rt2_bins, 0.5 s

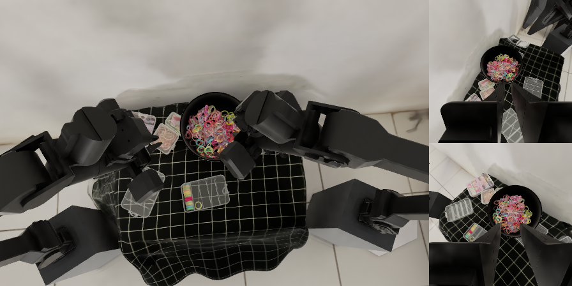R 189 -66 213, 38 46 -80, 67 -74 -11, 26. L 172 107 242, 35 -61 -71, -90 -44 -7, 10. Camera -2 6 829, 27 -2 -96, -9 -100 0

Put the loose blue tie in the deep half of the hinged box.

0 133 140 110 121 149 98 176 127 134 111 142 131 123 224
